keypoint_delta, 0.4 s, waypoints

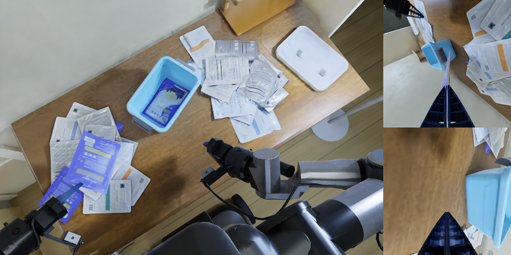R 51 921 139, -53 76 38, -58 -65 50, 0. L -318 779 1, 53 54 65, -58 79 -19, 1. Camera 1009, 0 98 21, 100 0 0

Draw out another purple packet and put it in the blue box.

R529505496508500508508500508 L570469593478509506482525494
